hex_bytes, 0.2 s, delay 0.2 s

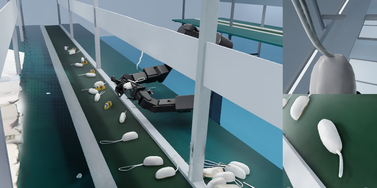R -133 701 1922, -4 33 -94, -67 69 27, 53. L -64 591 1788, -56 -42 72, -34 90 27, 29. Camera 808, 0 34 94, 100 0 0

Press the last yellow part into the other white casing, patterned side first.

7CC90676D7387D167E75D8097FC81081B809801D5E
